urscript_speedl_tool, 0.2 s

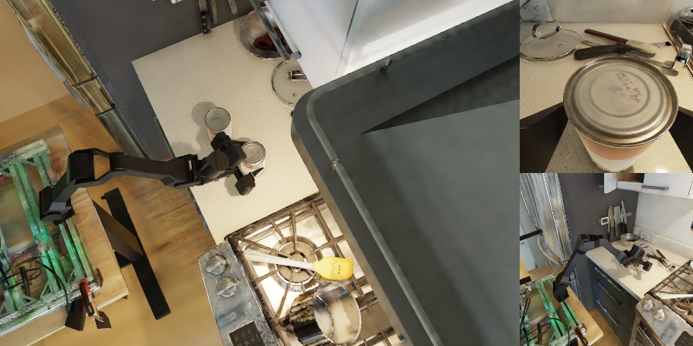R -25 1384 480, 76 48 45, 50 1 -86, 85. Camera 1466, 0 95 30, 100 0 0

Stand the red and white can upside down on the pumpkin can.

speedl(in_tool([-0.022, 0.004, 0.011, 0.00, 0.39, -0.01]), a=5)
rq_move(1)
